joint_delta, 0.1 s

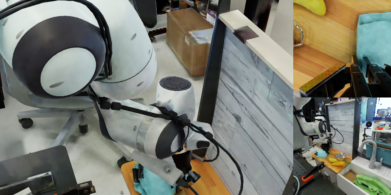R joints 10 59 6 -101 -26 160 10, 581 178 21, 4 -6 -100, -48 88 -7, 9. Camera 296 -405 886, 25 72 -65, 95 -33 0

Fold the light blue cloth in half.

R546471468478482494546491
